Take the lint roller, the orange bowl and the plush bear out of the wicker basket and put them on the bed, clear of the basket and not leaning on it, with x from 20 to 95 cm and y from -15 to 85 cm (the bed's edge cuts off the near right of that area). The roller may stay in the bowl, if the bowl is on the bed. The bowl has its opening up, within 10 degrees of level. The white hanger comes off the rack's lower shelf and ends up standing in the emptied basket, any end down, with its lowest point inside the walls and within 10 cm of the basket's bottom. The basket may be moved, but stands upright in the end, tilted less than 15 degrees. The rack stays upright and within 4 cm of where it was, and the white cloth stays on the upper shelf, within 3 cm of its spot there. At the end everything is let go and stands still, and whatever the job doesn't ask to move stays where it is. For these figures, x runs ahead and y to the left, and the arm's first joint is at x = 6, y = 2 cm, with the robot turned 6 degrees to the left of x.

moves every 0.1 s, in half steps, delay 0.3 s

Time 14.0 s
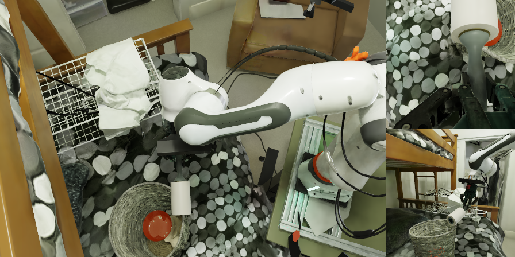C569 R491735307499590456400497495023e605639316

R543612526498506499490
R530618520500506500490
R515624513
R514624509503504500490
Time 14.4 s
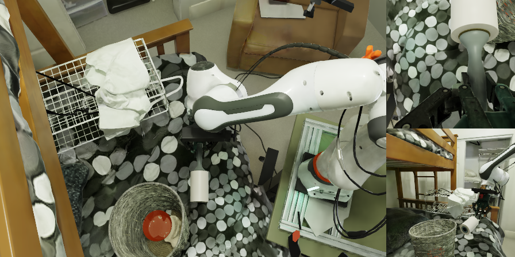C569 R509753319499587450400499502023e609638316

R510624506
R506624502503504500490
R505614504
R503600505
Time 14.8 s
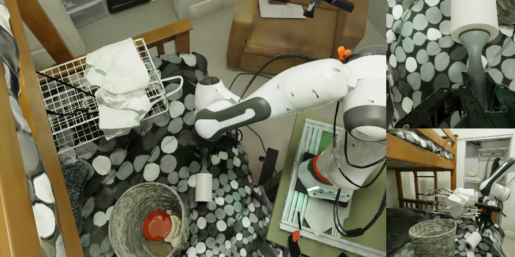C569 R514779322498587451400500505023e599642323

R500570503
R500554503
R500524500
R500506500
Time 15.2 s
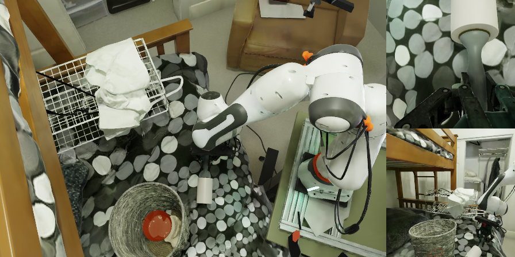C569 R516802323498588452400501506023e585650330

R497494500
R498494499
hold
hold
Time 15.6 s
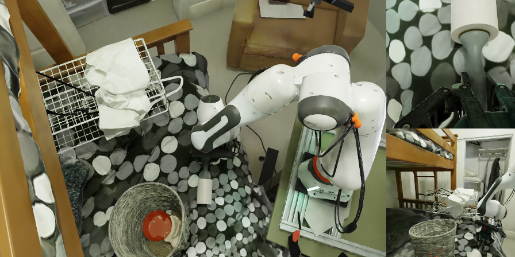C569 R516808323497588452400500506023e581654333

hold
R500504500
R501510498
R500516500
R499518502
R497516500
R497514500
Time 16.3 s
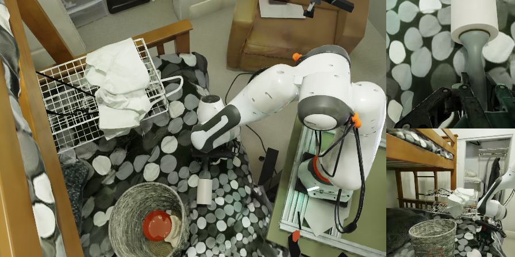C569 R516807323497587452400501507023e581654333

R498518499
R500500500
R500500500
hold
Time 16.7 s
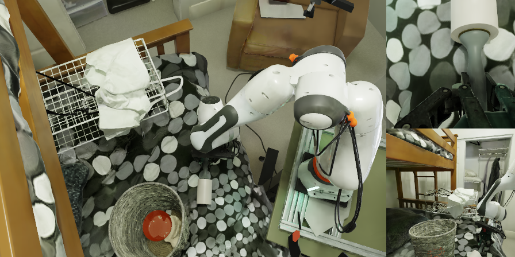C569 R516810323497587452400500507023e580655334

hold
hold
hold
R499502502500500500525
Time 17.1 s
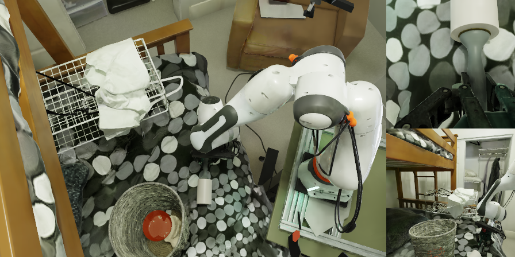C569 R516810323497587452400500507023e579656334

R500500500500500500525
R500500500500500500525
R500500500500500500517
R500500500500500500508
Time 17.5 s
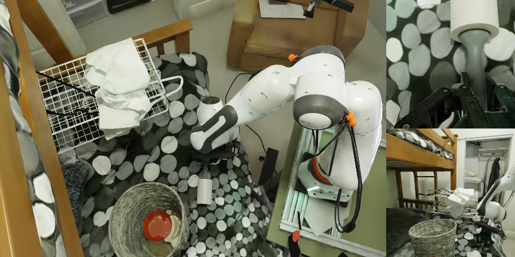C569 R516811323497587452400500507023e579656334

hold
hold
R501478508
R500456518
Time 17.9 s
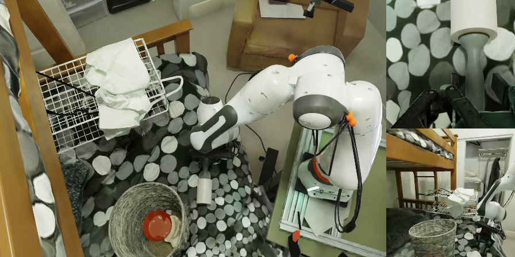C569 R516811323497587452400500507048e579656334

R497416516503494500500
R495396506504490501500
R485382480506486502500
R481380466507482504500
R473386454509478502500
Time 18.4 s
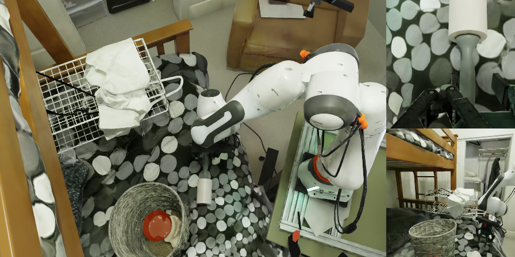C569 R514799326497588452400499504048e586650331

R466388448510476503500
R458396441512474505500
R454400440513470506500
R444410430513466506500
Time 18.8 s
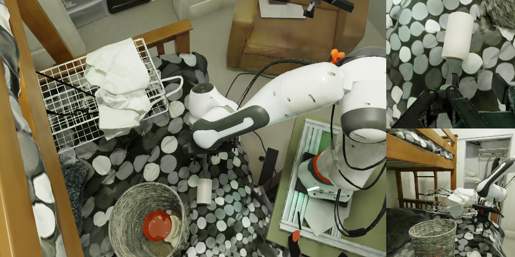C569 R509774318501591457401496489048e599641321

R437420426515462507500
R430442415516458508500
R425458409519456508500
R420478402519456508500
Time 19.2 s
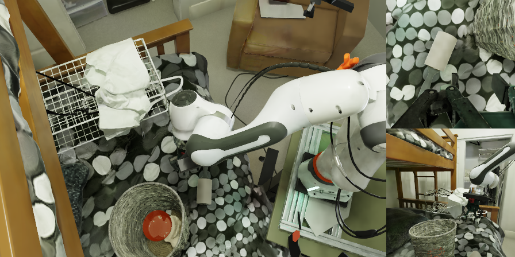C569 R498754305505594467407492464048e603640315

R419490401519456508500
R422506400518456510500
R422514400518456510500
R430520410516462508500
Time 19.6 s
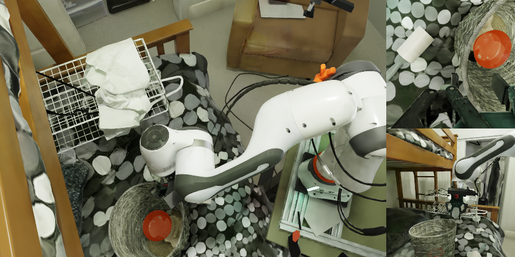C569 R485746287506598480422492438048e595642313

R435524419516466506500
R451520443512476505500
R462516455507482504500
R483506483503492503500
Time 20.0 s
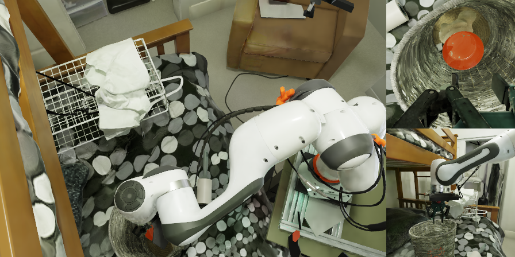C569 R468749264502600495449497414048e577653308

R495500496
hold
hold
hold
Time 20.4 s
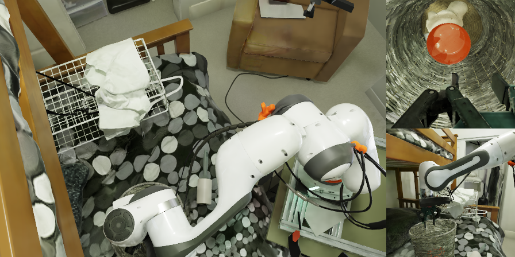C569 R462752257500600500459500409048e570660305

hold
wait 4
R493524502497498497486
R487548503495498493486
R480588502489498491488
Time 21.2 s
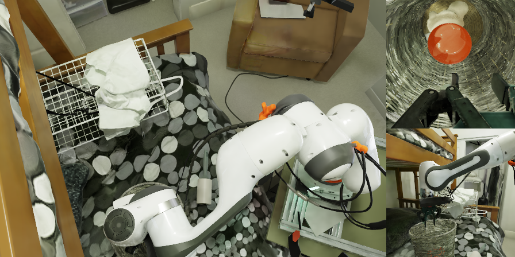C569 R462752257500600500458500409048e570660305

R477604499486496491500
R485620493484498494500
R493624486484498494500
R504624477486498498500
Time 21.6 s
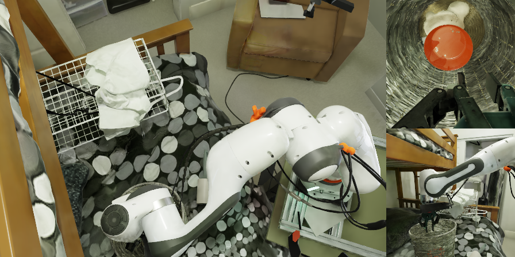C569 R460765258505600496460498409033e565666305

R506618474487500500500
R509594476490502502500
R510576479492502501500
R506550484
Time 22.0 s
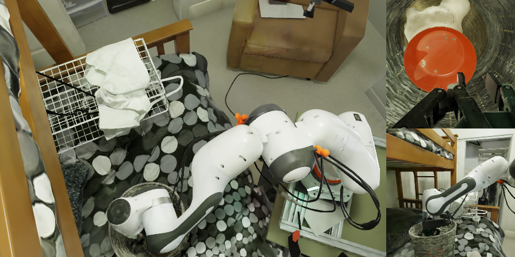C569 R460791255508599485460490409033e556678307

R503538487
R498518493
R497506497
R497498500
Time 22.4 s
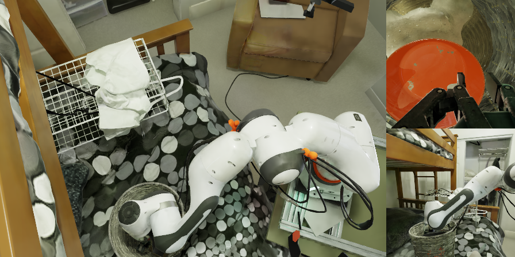C569 R462806251508598481459485410033e553684307

hold
hold
R499500502500500500466
R499498502500500500466
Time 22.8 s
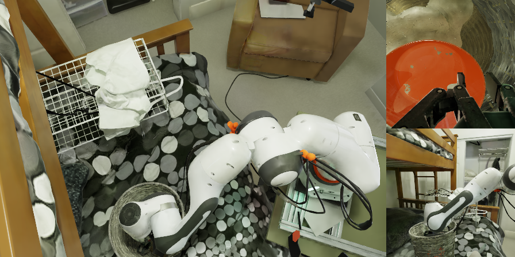C569 R462807250508598481460485410033e553685306

R500500500500500500469
R500500500500500500479
R500500497500500500486
R500502497500500500488
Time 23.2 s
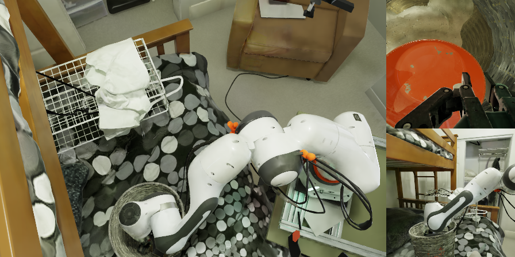C569 R462807250508598481460485410018e553685306

R500478497500500500488
R498454499498498499489
R495416506497496497490
R491396514495494496493
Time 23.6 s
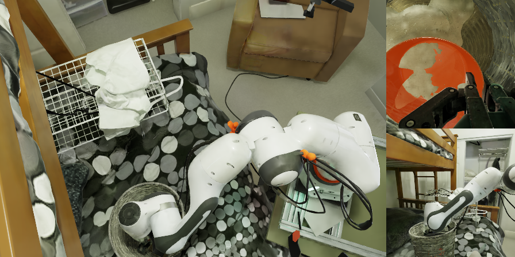C569 R462807251508598481460486410011e553684307

R487380525495490496495
R486372530497488495495
R490370531498486496495
R493372530500484497495
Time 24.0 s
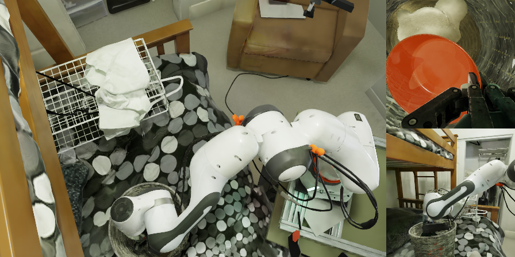C569 R460790252509597480463484409005e556678308

R510374529507480504495
R521372531512478507495
R543382542520478514495
R557394553524476518495
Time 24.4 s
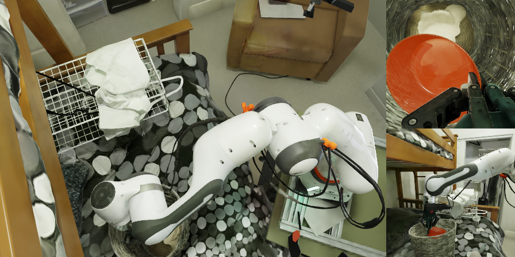C569 R458763258513597481473485405005e561670310

R570434585524476518495
R571462602523476516495
R563502621518478510495
R556520620515480507495
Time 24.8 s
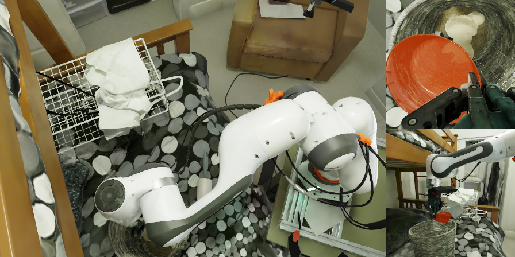C569 R464742266506600494488495401005e573657310

R548542614512482505495
R544554613512482505495
R538574597510484503495
R533586588507486504495
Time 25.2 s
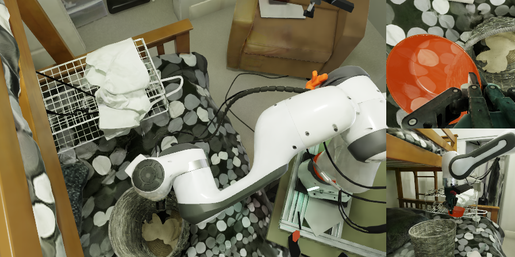C569 R479740291498600509507509401005e593644311

R527604570506488502495
R524612559506490502495
R515620541506490502495
R512622536506492505495
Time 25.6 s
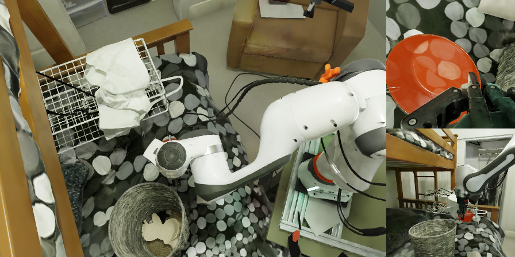C569 R487757310495599515517516403005e597642314

R508622530505494504495
R505624525505494504495
R502612520505494504495
R500602518505496504495
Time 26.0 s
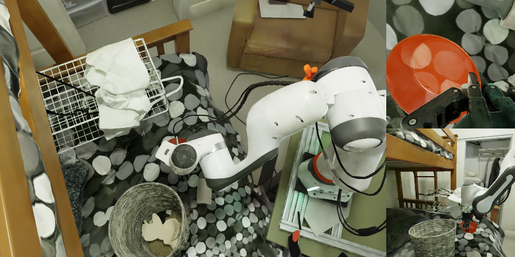C569 R490779317493598518523519405005e589646318

R499574517
R496554515504498501495
R495520509
R498502506
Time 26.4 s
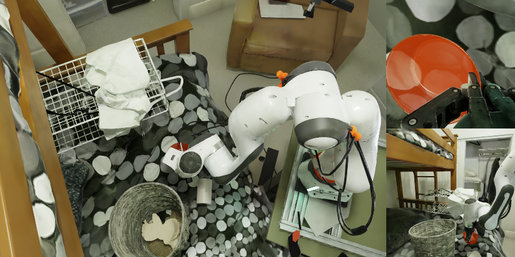C569 R492806321491598519527521406005e575656322

R498492506
R499494507
R500496506
R500496506
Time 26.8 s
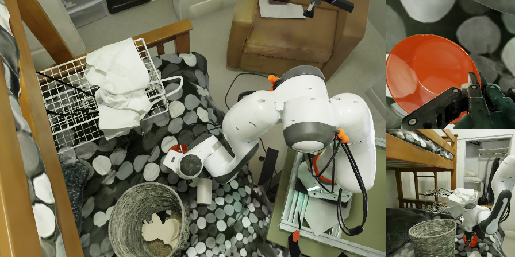C569 R492811322490597520528522407005e570660322

R500496503
hold
hold
hold
R500506503
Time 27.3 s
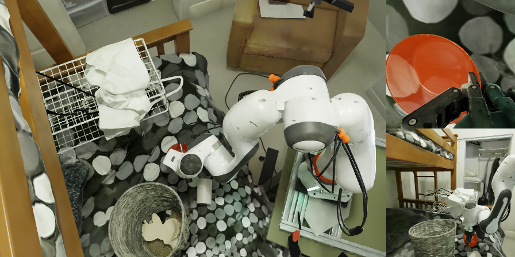C569 R492811322490597521528523407005e571660322

R500512500
R498516499
R496516499
R494514500
R500500500
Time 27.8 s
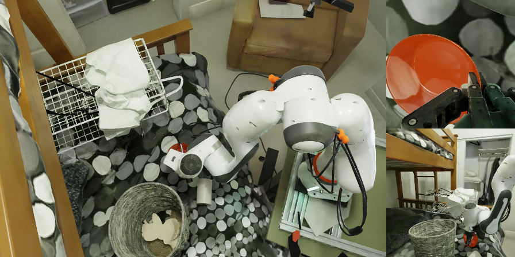C569 R492812323490597521528523407005e570660322

R500500500
hold
hold
hold
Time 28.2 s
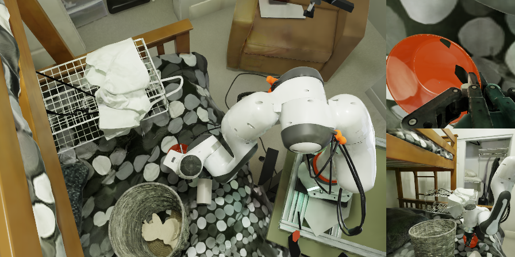C569 R492813323490597521528523407005e569661322

R500500500500500500527
R500500500500500500527
R500500500500500500526
R500500500500500500517
R500500500500500500508
hold
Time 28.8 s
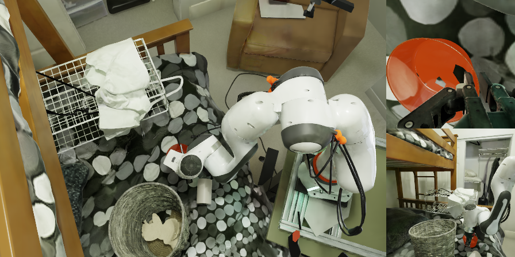C569 R492813323490597521528523407020e569661322

hold
R501476496
R502452491
R502416491500494497500
R501398490498490496500
